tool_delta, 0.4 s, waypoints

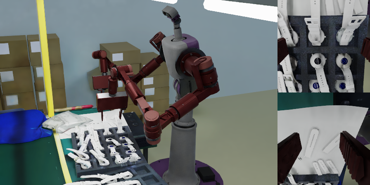R -213 767 1972, 7 97 -24, 96 0 28, 46. L -151 730 1602, -9 95 30, 96 1 26, 92. Base. Camera 861, 0 34 94, 100 0 0

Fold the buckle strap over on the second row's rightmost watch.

R500500500500500500501 L499505494500518499499 B500500501
